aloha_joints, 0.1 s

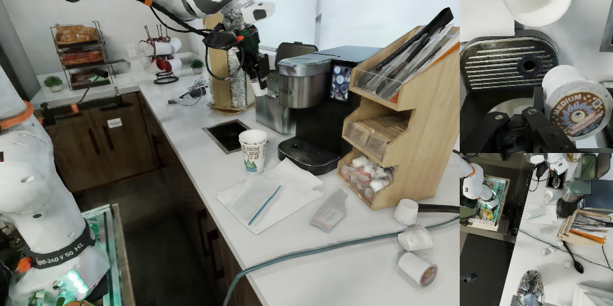R joints 7 -5 4 -117 -4 128 13, 592 102 274, 27 0 -96, 1 100 0, 51. Camera 195 -554 480, 34 80 -50, 90 -44 -9
[0.116, -0.086, 0.073, -2.044, -0.065, 2.237, 0.230, 0.58]

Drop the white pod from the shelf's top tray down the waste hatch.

[0.141, -0.025, 0.110, -2.057, -0.120, 2.328, 0.349, 0.34]
